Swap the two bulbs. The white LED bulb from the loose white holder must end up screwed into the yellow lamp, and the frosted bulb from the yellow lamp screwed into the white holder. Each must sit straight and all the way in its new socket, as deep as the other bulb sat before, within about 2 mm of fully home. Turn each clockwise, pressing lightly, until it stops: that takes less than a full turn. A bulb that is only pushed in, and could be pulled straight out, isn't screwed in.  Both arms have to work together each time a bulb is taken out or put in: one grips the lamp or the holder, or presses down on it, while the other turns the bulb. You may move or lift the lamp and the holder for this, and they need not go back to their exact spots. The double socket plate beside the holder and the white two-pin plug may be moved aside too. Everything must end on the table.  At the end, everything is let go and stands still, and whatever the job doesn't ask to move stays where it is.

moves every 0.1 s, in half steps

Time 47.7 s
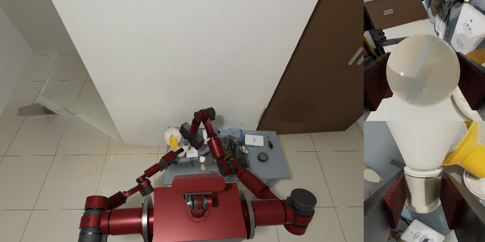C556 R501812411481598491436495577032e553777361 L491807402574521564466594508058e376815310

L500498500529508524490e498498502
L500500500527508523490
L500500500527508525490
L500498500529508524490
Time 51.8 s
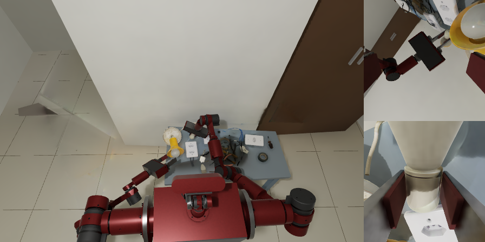C556 R510835446483596524592524469032e548777355 L476802390574521564439561550092e362812296

R502560502 Le513508487
R502536498
R502514500
R502506500500500500517
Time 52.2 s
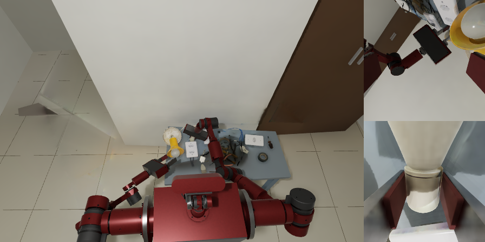C556 R510842446484596524592523468035e549779355 L476802390574521564439562550092e364812295

R502502500500500500517
R502502500500502500510
hold
hold
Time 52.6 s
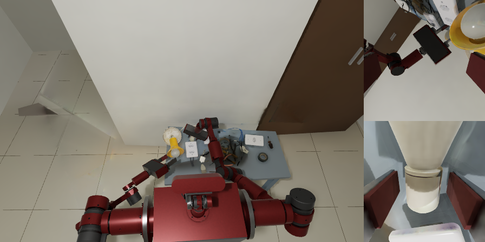C556 R510842446484596524592523468050e549779355 L476802390574521564439562550092e364812294

hold
R502492498
R502482496
R509458490
R511436483
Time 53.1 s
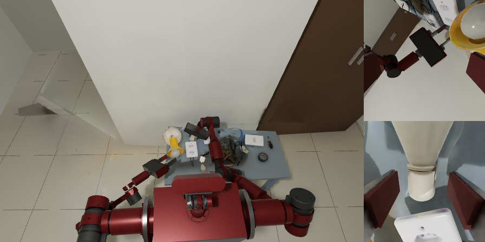C556 R512836444484596524592523467050e548778354 L476802390574521564439562550092e364813294

R513420481500500500540
R515410481500500500540
R511436483498500500518
R507458488
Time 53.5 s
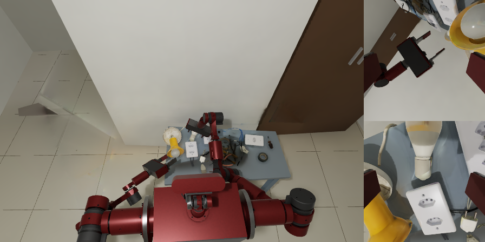C556 R514820441484596523592523467091e545776353 L476802390574521564439562550092e364813294

R504480494
R500494500
hold
hold
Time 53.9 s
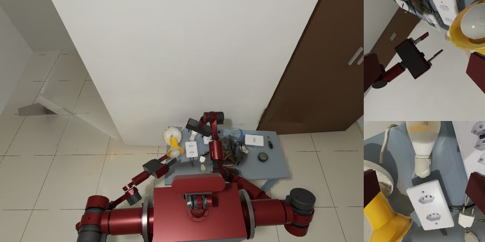C556 R515819440484596523592523467092e544776352 L476802390574521564439562550092e364813294

hold
hold
hold
hold
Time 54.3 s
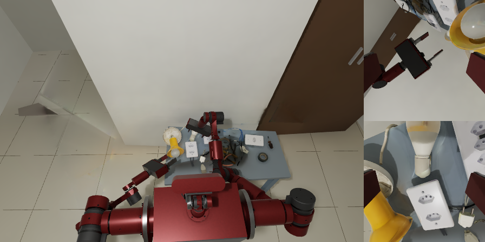C556 R515819440484596523592523467092e544776352 L476802390574521564439562550092e364813294

hold
hold
hold
hold
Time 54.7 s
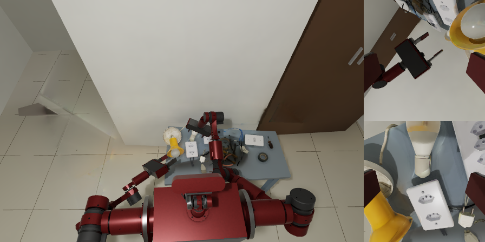C556 R515819440484596523592523467092e544776352 L476802390574521564439562550092e364813294

hold
hold
hold
hold
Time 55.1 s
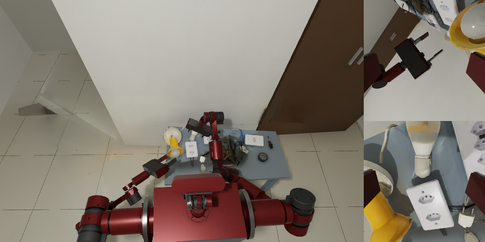C556 R515819440484596523592523467092e544776352 L476802390574521564439562550092e364813294

done
